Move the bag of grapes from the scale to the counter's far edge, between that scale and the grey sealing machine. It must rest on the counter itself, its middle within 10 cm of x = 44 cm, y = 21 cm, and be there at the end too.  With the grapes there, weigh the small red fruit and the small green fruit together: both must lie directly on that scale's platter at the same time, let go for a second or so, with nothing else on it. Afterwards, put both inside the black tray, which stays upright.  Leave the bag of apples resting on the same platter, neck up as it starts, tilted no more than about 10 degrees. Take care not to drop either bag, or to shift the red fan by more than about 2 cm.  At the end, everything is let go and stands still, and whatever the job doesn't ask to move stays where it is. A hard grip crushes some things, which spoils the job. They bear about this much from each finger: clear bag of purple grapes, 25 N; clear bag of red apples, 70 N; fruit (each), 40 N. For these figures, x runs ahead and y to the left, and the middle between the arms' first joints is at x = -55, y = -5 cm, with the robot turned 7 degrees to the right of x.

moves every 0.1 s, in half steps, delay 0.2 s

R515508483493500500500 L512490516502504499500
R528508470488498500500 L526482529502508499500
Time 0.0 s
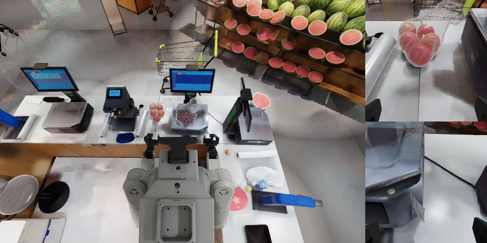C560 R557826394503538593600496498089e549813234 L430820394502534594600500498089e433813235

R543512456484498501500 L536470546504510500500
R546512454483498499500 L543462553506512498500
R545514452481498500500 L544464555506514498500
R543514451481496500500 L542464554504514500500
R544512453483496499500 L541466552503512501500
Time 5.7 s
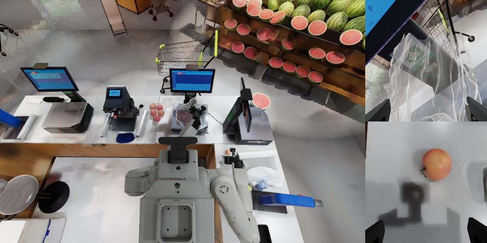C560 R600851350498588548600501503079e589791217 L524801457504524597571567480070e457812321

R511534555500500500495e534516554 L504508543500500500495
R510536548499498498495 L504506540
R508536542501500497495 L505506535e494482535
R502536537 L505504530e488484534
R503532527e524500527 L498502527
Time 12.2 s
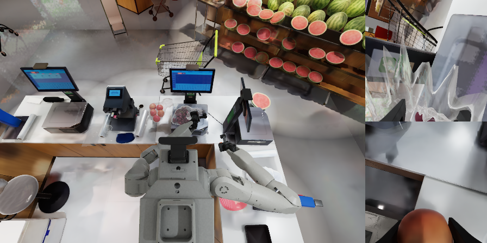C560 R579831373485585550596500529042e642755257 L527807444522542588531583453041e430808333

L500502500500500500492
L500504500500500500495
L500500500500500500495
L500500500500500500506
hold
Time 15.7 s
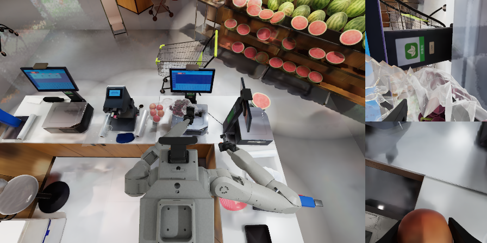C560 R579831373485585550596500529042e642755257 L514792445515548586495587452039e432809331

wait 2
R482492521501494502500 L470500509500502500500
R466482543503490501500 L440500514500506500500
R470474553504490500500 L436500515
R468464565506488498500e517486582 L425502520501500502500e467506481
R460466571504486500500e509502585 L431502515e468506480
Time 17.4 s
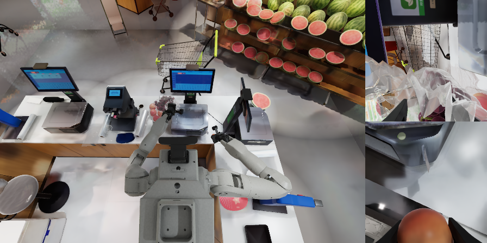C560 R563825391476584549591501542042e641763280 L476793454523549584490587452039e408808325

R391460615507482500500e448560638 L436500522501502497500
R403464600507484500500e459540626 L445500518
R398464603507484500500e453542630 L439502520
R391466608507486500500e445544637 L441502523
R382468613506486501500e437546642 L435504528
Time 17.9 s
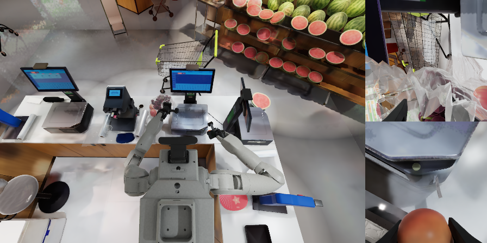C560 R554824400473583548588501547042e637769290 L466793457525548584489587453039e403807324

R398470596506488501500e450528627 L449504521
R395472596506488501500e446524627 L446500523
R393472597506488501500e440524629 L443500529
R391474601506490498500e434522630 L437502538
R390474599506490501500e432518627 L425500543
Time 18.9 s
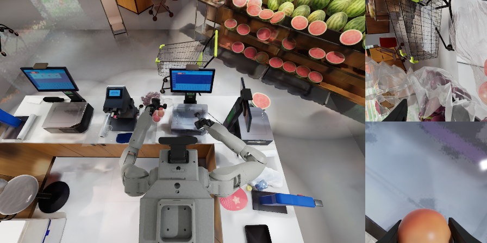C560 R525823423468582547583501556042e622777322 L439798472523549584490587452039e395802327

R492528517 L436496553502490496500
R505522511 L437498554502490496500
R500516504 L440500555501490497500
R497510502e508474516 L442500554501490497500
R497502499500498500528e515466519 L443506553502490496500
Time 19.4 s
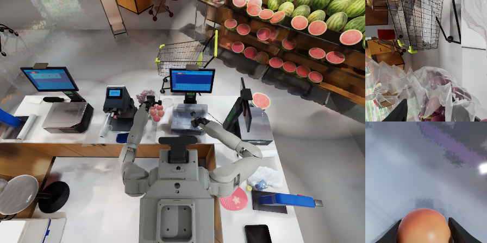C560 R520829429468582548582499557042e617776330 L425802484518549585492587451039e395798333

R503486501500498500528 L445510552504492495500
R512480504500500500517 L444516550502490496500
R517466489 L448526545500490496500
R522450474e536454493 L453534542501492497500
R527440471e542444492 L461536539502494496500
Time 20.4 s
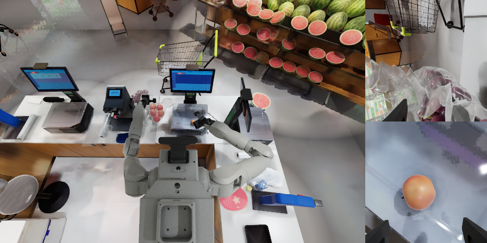C560 R527816421466581548582500557069e629762326 L406824502510549587497587451039e403792346

R567506460498506497500 L484552515501496494500
R567498467 L485546514
R565506461499504498500 L487538513
R564514455 L487532513502496496500
R563516450495502496500 L487516513502496496500
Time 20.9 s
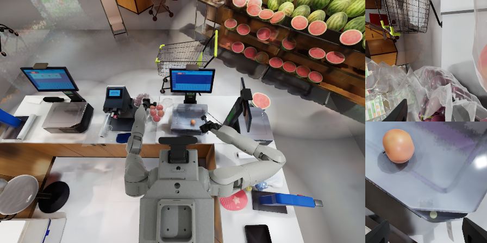C560 R542817410469581549585500553069e639751314 L405841503510550586497587450039e408790351

R562512448495502496500 L485508510502494496500
R559510451497502495500 L484514505501494497500
R558512449496500493500 L484514501498494497500
R555514446494498494500 L485510498495494496500
R557512445494498494500 L485510495497494495521
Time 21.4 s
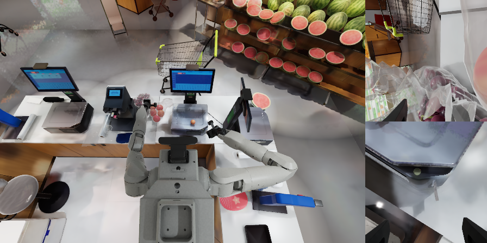C560 R556819399472584547585499552069e646742301 L405845506511547588496588454039e412787355

R559512443495498492500 L485510495497494495521
R554512444495496492500 L486520490492494495513
R551512442493494493500 L485532484491494496500
R552512441492494491500 L486530483492496498500
R551510442492496491500 L489522486493498500500
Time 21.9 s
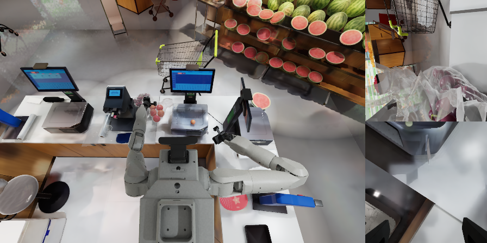C560 R569822385475587543583497555069e650731289 L404841508510544589498590456059e412786355

R548512438492494491500 L491504470
R547512437491492489500 L494486454
R548512438491494489500 L493478445
R547510439489492490500 L485478439
R546512435488490489500 L488466437
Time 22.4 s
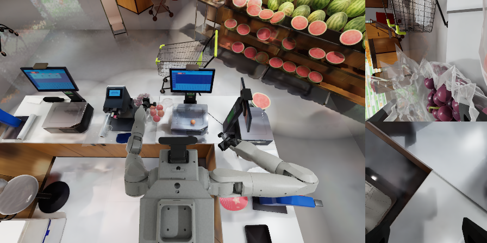C560 R580824371479591536579495561069e651721279 L404839503510546588498589454059e407791348

R547512437490492488500 L493460440
R545512433491492489500 L495454448
R545512433489492490500e496446479 L494448454
R543512434489492490500e495446484 L495442458e453502459
R546514428488488489500e493446485 L495454470e462498470
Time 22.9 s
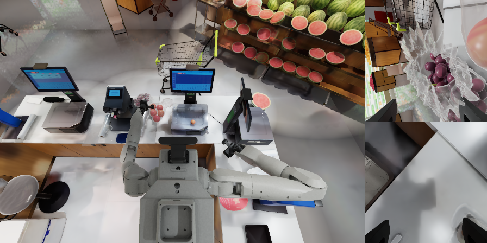C560 R590826356485595527574493567069e651711271 L401830489509547588498588453059e396799333

R550516418485490488500 L492468477
R548514427487492487500 L499476479
R545510436491490489500 L502494485
R542510435491490489500 L505502492
R545510433488492489500 L502504496
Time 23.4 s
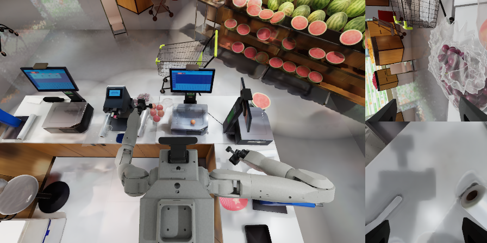C560 R601828341491598518566492574069e649699267 L400818483509546588498589454059e389798327

R543510434489492490505 L501506497
R543510434489490490505 L501506497
R544510432488490489500 L503504498
R543510434490492488500 L502504499
R545510433491492489500
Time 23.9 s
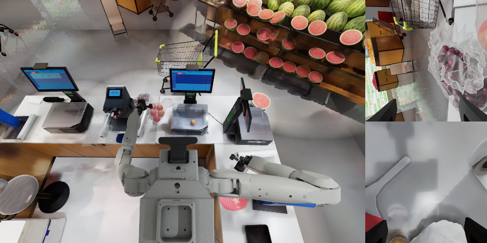C560 R611831325499600509558493581073e647690264 L400818483509546588498589454059e388799326

R543510434489492490500e491466513
R546508435488490489500e492468517
R550510433488490489500
R549510435491492489500
R548512434490492488500
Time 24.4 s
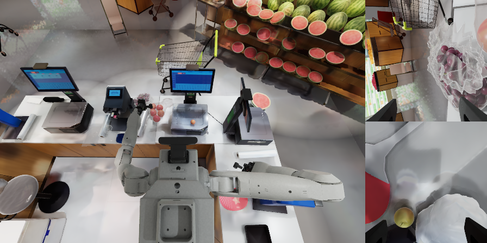C560 R620833310506600501551496586074e645683266 L400818483509546588498589454059e388799326

R546512435490490488500
R546512438491490489500
R544520443492492491500
R537526455493494493500
R530526465494496494500
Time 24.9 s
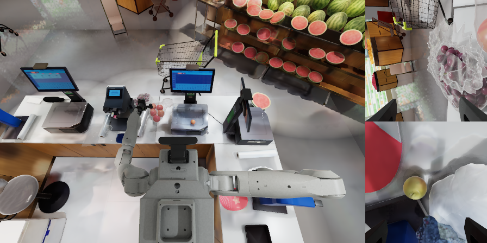C560 R631835294515599495543498590074e644680267 L400818483509546588498589454059e388799326

R518524472495496496500
R515520476495496496500
R512514485
R508516490
R507518493
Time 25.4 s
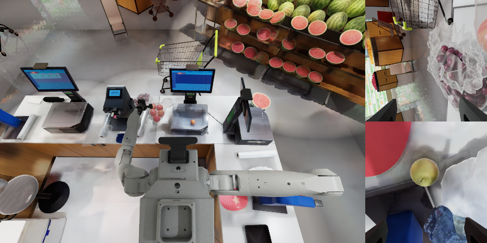C560 R636840287519598492539500592074e645682269 L400818483509546588498589454059e388799326

R507518493
R506518494
R507518496
R506518494e506516513
R504514495e505512511
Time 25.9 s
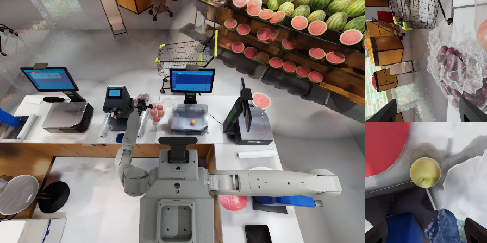C560 R638843287520598491539500592074e646685270 L400818483509546588498589454059e388799326

R504508491
R501506497
R502504499
R502504499
R503504498
R503502498
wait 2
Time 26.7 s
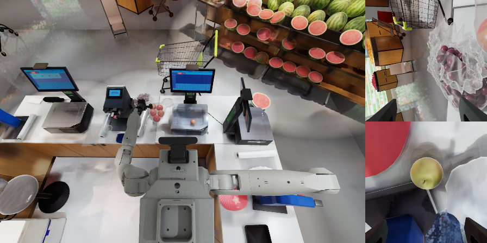C560 R638845286520598491539500592074e647687271 L400818483509546588498589454059e388799326

hold
R495520503
R489538505
R484558505
R483560504
R491542501
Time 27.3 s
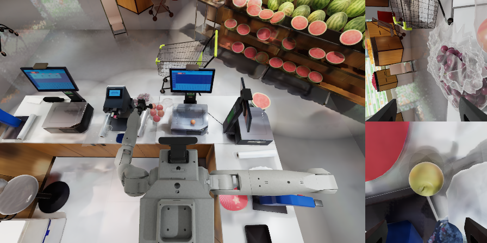C560 R638850286521597491539500592074e648692271 L400818483509546588498589454059e388799326

R497534499
R503532498
R508530497
R499522498
R501518497500500500495
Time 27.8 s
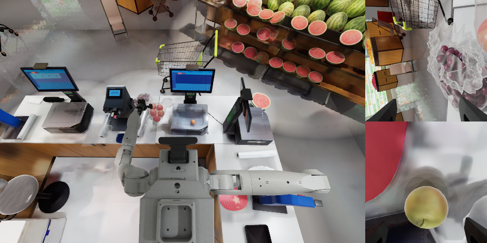C560 R637860287520598491539500592074e650703273 L400818483509546588498589454059e388799326

R505516497499500498495
R505516497
R502514496
R502510496
R502510496
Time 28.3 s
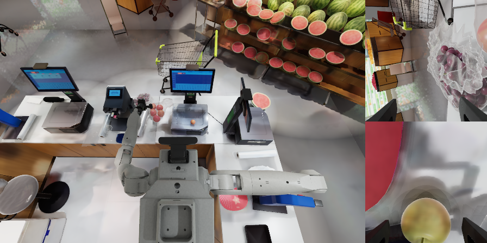C560 R637865287520598491539500592069e651707273 L400818483509546588498589454059e388799326

R502512496
R502508496500500500493
R500502496500500500493
R500500496500500500486
R501498497500500500486
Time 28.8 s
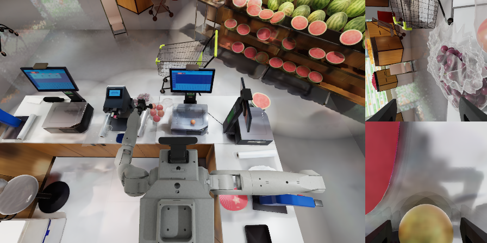C560 R638867287521597491539500592063e651709273 L400818483509546588498589454059e388799326

R501498497498500501486
R501498497498500501486
R500500500500500500486
R499500498500500500493
R500500500500500500493
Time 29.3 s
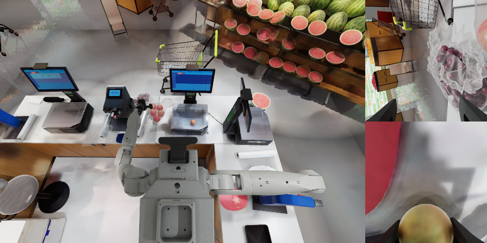C560 R638867286521597492539500592046e651709273 L400818483509546588498589454059e388799326

R502500499500500500493
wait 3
R496460500
R491420501
R488402508501502502490
R491410520
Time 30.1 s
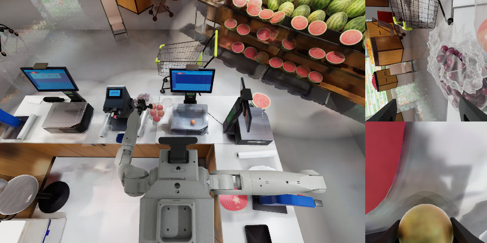C560 R636863286520598491539500592046e651706273 L400818483509546588498589454059e388799326

R474418545508506505490
R459420562510510508490
R459442569511510510490
R463462569513510509490
R462476563510510508490e498492501
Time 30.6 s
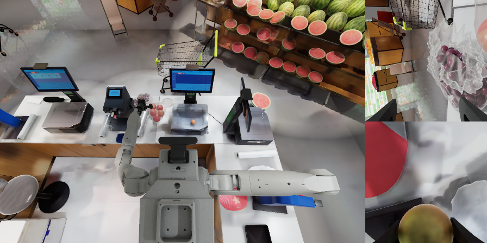C560 R630843294515599494544499590046e647688270 L400818483509546588498589454059e388799326

R457480563510508508490e500500504
R458484560509508511490
R459488555509510511490
R460486564511510510490
R453486571511508510490
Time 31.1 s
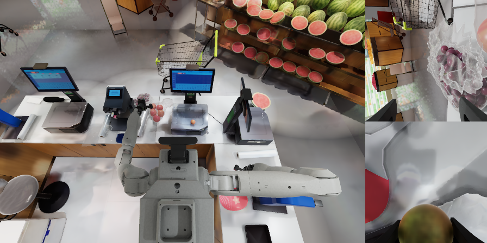C560 R621838309507600501552496585046e647686270 L400818483509546588498589454059e388799326

R453486568509508511490
R455488567509510511490
R455486567511510510490
R455486567511508510490
R454486565510508512490
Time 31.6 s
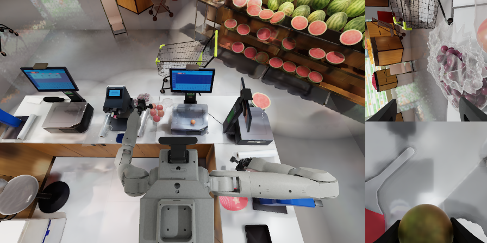C560 R611835324499600508560494580046e648691269 L400818483509546588498589454059e388799326

R455486567512510511490
R458486567511510510490
R456486568511508510490
R456486568511508510490
R455486564509510511490
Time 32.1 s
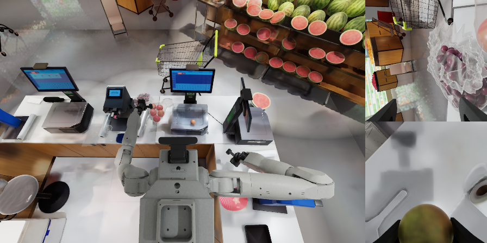C560 R600832339490598517568494573046e650699270 L400818483509546588498589454059e388799326

R457486566509510511490
R459486569511508510490
R459484569511508510490
R458484567511510510490
R456484568511510510490
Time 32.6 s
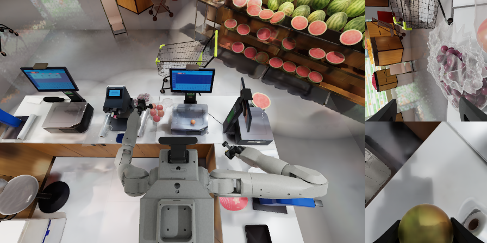C560 R590829355484595526574495567046e651709274 L400818483509546588498589454059e388799326

R457486566509508511490
R457486566509508511490
R458486567510508508490
R455486567510506508490
R453484568508506509490
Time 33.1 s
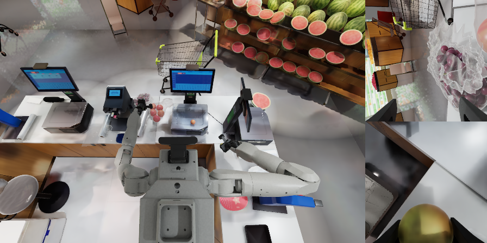C560 R580826370479591535580496559045e651720280 L400818483509546588498589454059e388799326

R455486567508506509490
R458486567508506509490
R457486566507504507490
R455486567507504507490
R453484568507504507490
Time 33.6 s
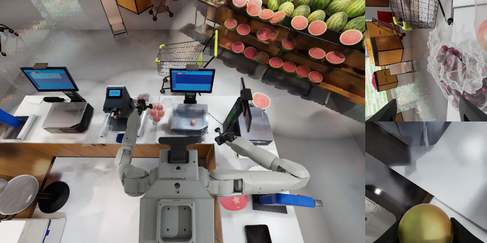C560 R570823386475587542584498554045e650733289 L400818483509546588498589454059e388799326

R453486568506502506490e480568539
R453486568506500506490e475568539
R454498562506500506490e472566542
R452510555
R451500557499496503490
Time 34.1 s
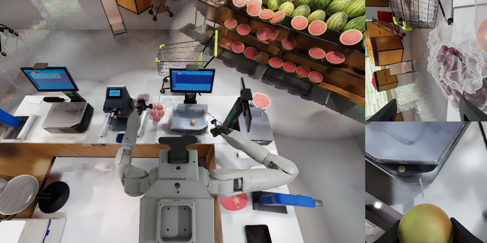C560 R560819403472583549586499552045e645746298 L400818483509546588498589454059e388799326

R453486568505496504490
R456480576507496503490
R454486570504496502490
R453488568503494501490
R452498566503494501490e464518566
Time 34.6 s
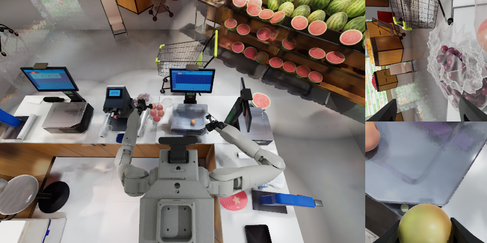C560 R551820417470582548584500554045e638759310 L400818483509546588498589454059e388799326

R455506567504496502490e464512566
R463504564
R475510547504498502490
R486524526
R494532509
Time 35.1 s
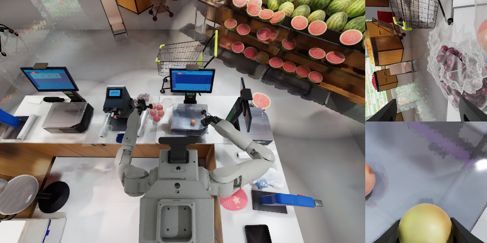C560 R542824431467582548582500557045e630764323 L400818483509546588498589454059e388799326

R501532502e499492510
R497516499e503484512
R499500503
R501500502499500498523
R500500500499500498523
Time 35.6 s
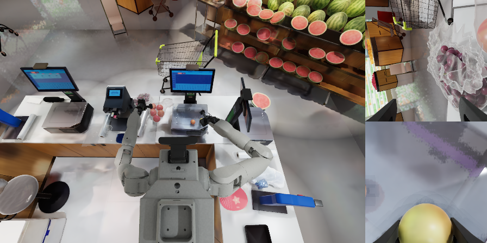C560 R540829433466581549582500557045e628765325 L400818483509546588498589454059e388799326

R512474485500500500516
R524446471e536452479
R513430454503500501500e541448471
R500418460509500499500
R468446466509498504509
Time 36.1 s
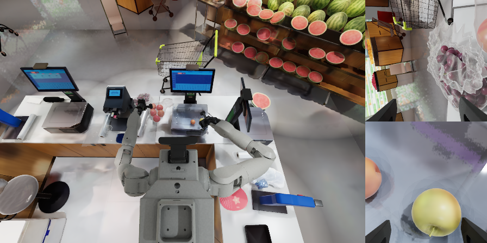C560 R541825427465581547582502557067e631761324 L400818483509546588498589454059e388799326

R452478469506498506509
R453498475503500505505
R461500480
R464496485502498503500
R476496492
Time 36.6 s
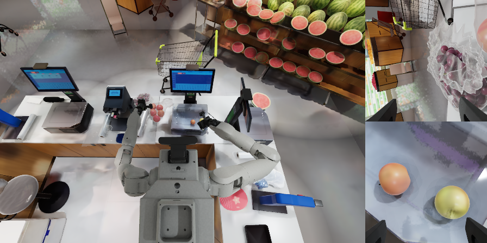C560 R535815421464577552582500557075e634758321 L400818483509546588498589454059e388799326

R481498493503498501500e500492507
R483498492e501490509
R481490493504498502500
R485482502507500503500
R485488498
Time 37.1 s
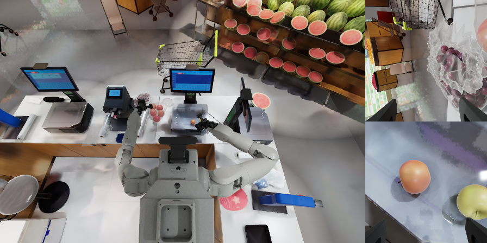C560 R530816418463577552582501558075e633758322 L400818483509546588498589454059e388799326

R482494495
R485494495
R492496498
R497498499
hold
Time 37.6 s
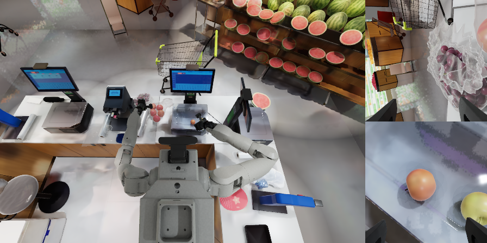C560 R528814418462575554582500557075e633759323 L400818483509546588498589454059e388799326

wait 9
R489514509
R479526518
R469542529
R469548529
R477536520
R484528515
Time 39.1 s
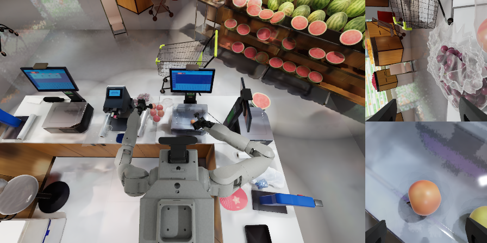C560 R523818422462575555582499558075e629762326 L400818483509546588498589454059e388799326

R487528518
R493530519
R491524508
R492518505
R495516508
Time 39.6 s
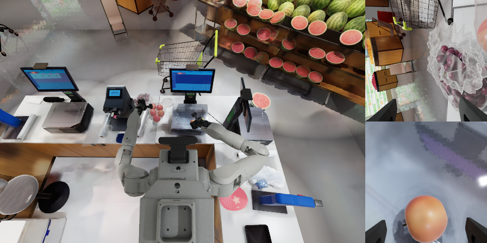C560 R519825427462575555582499557075e624767330 L400818483509546588498589454059e388799326

R496518509
R495518508
R496514505
R498512504500500500496
R497514507500500500495e496496509
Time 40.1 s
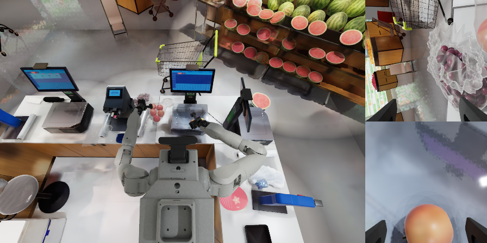C560 R517827429462575555582499557075e622768332 L400818483509546588498589454059e388799326

R500514504500500500486e498494508
R502504503500500500486
R503494508501502502486
R504496507500502500486
R504500502500500500486
